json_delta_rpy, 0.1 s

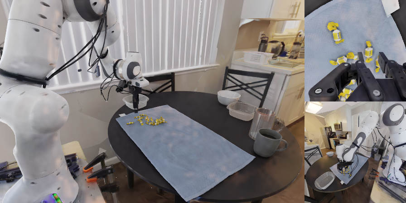R 486 319 66, 1 0 -100, 52 85 0, 31. Camera 58 -499 528, 51 76 -40, 83 -55 0

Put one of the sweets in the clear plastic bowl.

{}
